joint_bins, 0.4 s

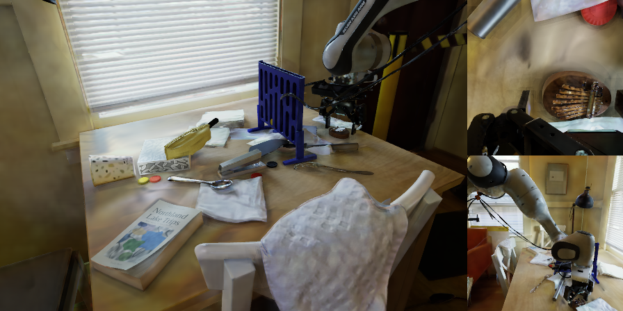R joints 3 39 -19 -109 19 144 62, 596 -168 17, -1 -1 -100, 100 2 -1, 85. Camera 168 737 445, 64 -60 -47, -70 -71 -5

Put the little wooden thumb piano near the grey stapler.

127 130 129 129 129 129 128 255
